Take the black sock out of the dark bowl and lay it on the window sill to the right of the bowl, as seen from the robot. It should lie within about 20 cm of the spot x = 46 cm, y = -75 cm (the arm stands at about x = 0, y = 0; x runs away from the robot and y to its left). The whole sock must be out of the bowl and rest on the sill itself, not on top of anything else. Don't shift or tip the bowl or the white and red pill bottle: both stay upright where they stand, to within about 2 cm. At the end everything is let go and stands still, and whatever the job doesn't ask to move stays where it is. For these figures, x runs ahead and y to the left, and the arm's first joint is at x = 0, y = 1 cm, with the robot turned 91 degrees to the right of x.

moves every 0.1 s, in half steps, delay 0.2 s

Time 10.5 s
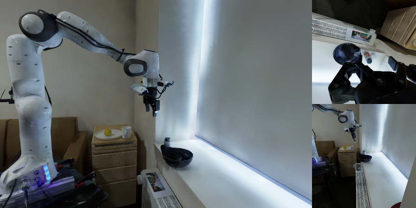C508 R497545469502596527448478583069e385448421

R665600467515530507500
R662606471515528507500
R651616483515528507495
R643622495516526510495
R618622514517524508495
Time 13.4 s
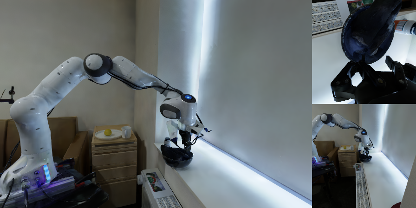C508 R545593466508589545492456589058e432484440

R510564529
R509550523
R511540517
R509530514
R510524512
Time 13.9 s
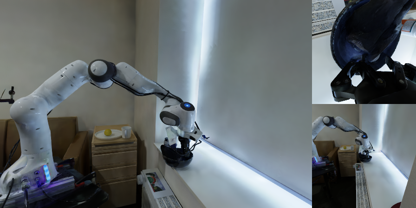C508 R545604472507589545492456589058e435490442

R508520510
R508520510
R506516508
R506516508
R506516508
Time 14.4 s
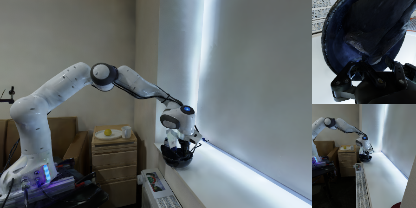C508 R546608474507589545492456589058e436493443

R505516505
R505512503500500498460
R504506501500500498460
R504502501500500498460
R504502499498500498460
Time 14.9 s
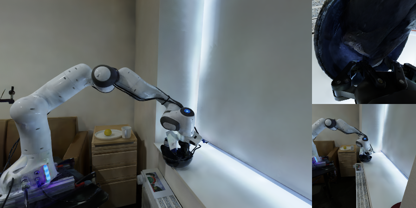C508 R546611475507589545492456589050e437495443

R502502498498500498464
R500502502498500498473
R500502502500500498475
R500502502500500500475
R498502502500500500475
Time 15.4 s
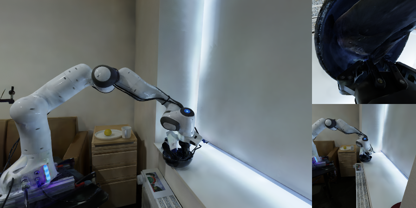C508 R547611475508589545492456589025e437495443

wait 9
R498484500
R498466500
R498430498
R501394496
R504366482
R503352468
R504366454497498505490
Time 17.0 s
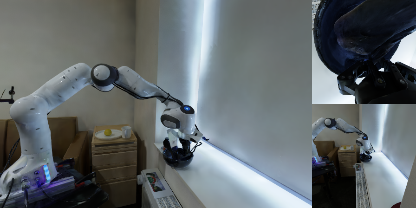C508 R548605476510588546491455589025e436493443

R504388448496498507490
R497430456494500507490
R495460468494500507490
R491480477494500507490
R489488483494500507490
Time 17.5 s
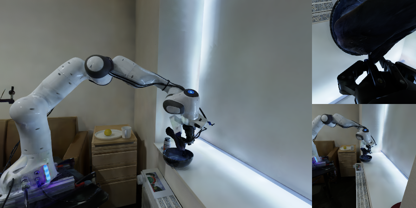C508 R552585471511588546491454589024e433485440

R491488486496500507490
R491488486496500507490
R493486486
R498484489
R499488494
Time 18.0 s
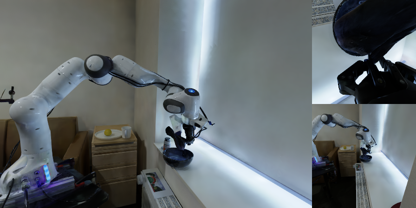C508 R551585470509589545492456589024e433485439

R500492498
hold
hold
hold
hold
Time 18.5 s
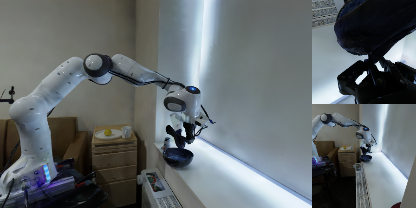C508 R550583469508589545492456589024e433484438

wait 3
R512502482499504496490
R525504463498510491490
R546504430497522485490
R561506403496530481490
R570506387497536477490
R576506380499540475490
R578508378499540475490
R578510378497542475490
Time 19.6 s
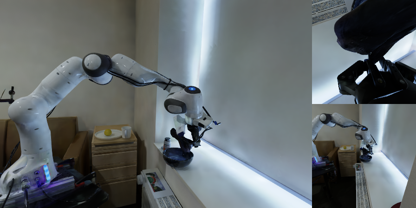C508 R560583454522589540501459591024e434484436

R580512379497542475490
R582510379498542473490
R587510378498542473490
R591510377496540472490
R593520377496540472490
